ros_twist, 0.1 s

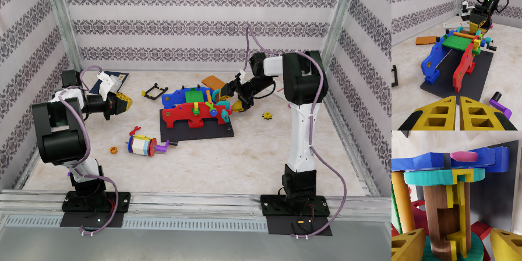R 391 -111 91, 10 72 -69, 3 -70 -72, 58. L 267 225 188, 49 -82 -30, -86 -51 0, 0. Camera -534 -14 820, 73 2 -69, 2 -100 0

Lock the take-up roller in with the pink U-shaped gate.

right_twist: {linear: {x: 0.006, y: -0.001, z: 0.010}, angular: {x: 0.00, y: -0.02, z: -0.02}}
right_gripper: {position: 0.058}
left_twist: {linear: {x: 0.000, y: 0.000, z: 0.000}, angular: {x: 0.00, y: 0.00, z: 0.00}}
left_gripper: {position: 0.000}
